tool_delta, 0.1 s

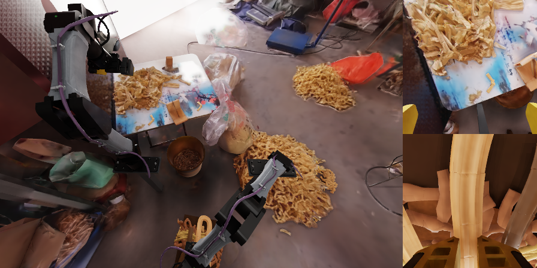R -26 899 -71, -6 100 3, -98 -6 17, 10. L -337 413 544, 0 90 44, 100 2 -4, 93. Camera 1192, 0 85 52, 100 0 0

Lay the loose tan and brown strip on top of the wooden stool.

R505498498499501499490 L500500500
